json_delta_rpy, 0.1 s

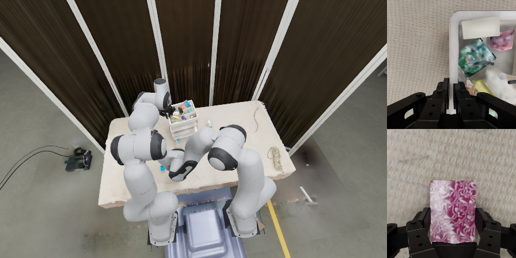R 284 148 17, 4 -17 -98, -97 -24 0, 52. L 624 182 227, 0 1 -100, 25 -97 -1, 5. Camera -195 40 1248, 56 -3 -83, -8 -100 -2

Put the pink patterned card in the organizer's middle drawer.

{"right": {"position": {"x": 5.0, "y": -3.5, "z": 18.1}, "rotation": {"roll": 0.1, "pitch": -0.1, "yaw": 2.5}, "grip": 0.47}, "left": {"grip": 0.00}}
